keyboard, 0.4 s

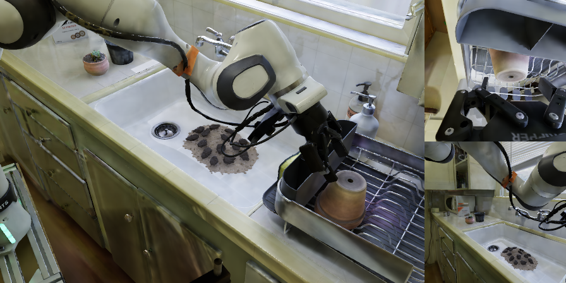R 265 559 596, 55 76 -33, 48 3 88, 84. Camera 918, 0 63 78, 100 0 0

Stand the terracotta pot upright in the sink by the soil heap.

> d15 f16 s5 i1 j3
